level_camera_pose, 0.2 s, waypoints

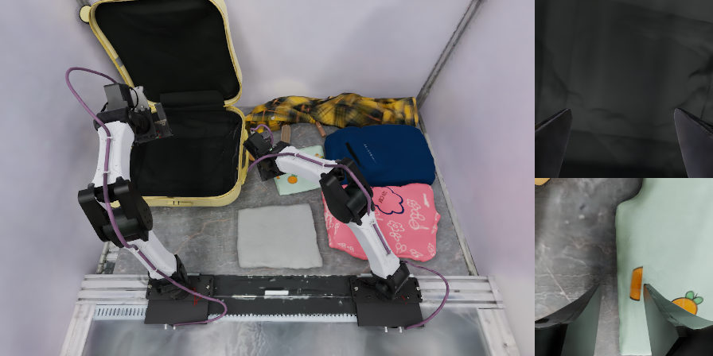R -11 913 555, -1 85 52, 95 -16 27, 39. L -385 729 590, -2 78 62, 97 -13 19, 87. Camera 937, -3 86 51, 100 4 0
R497728389499585552595484527039 L404682397498578562597487519087

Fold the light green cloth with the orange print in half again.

R498732388498587550594486530017 L404682398
